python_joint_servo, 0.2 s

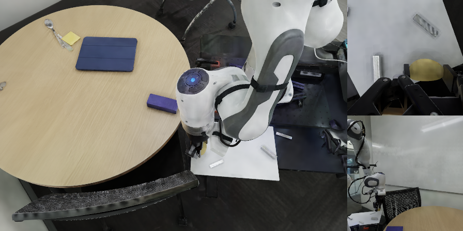R joints 56 4 -1 -164 37 163 43, 192 272 93, -16 8 -98, 42 91 0, 50. Camera 268 542 848, 3 -45 -89, -100 -7 0
arm.servo_j([0.975, 0.071, -0.011, -2.854, 0.650, 2.849, 0.748])
arm.gripper.move(0.050)

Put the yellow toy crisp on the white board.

arm.servo_j([0.968, 0.159, 0.042, -2.825, 0.794, 2.895, 0.650])
arm.gripper.move(0.010)
